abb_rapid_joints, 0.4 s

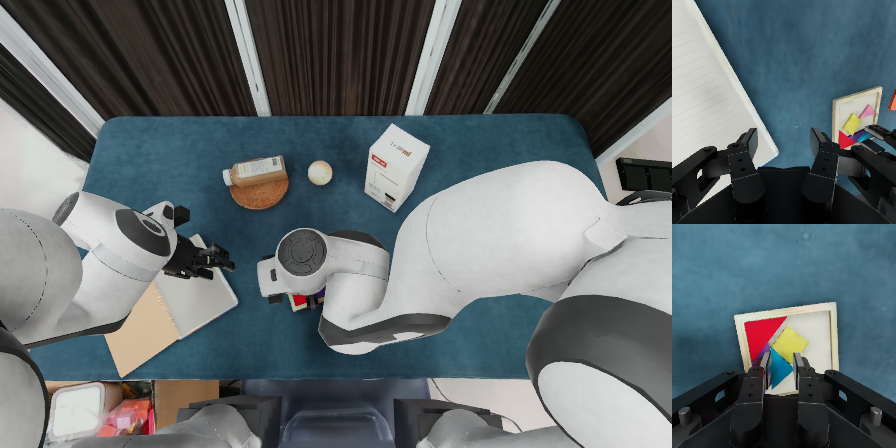R joints -4 19 43 -146 -51 161 -64, 326 75 47, 12 5 -99, 97 22 12, 22. L joints 3 -1 11 -159 -43 142 -5, 342 276 75, -1 -44 -90, 21 -88 43, 54. Camera 123 11 856, 40 0 -92, 2 -100 0
T_ROB_R: MoveAbsJ [-4.5,19.5,42.8,-145.8,-50.5,160.6,-64.3], vmax, fine, tool0;
T_ROB_R: g_MoveTo 22.2;
T_ROB_L: MoveAbsJ [3.1,-0.7,10.9,-158.6,-43.0,142.2,-4.8], vmax, fine, tool0;
T_ROB_L: g_MoveTo 53.8;

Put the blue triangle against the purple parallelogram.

T_ROB_R: MoveAbsJ [-3.2,20.6,39.6,-146.4,-58.3,162.8,-66.1], vmax, fine, tool0;
T_ROB_R: g_MoveTo 12.6;
T_ROB_L: g_MoveTo 54.0;
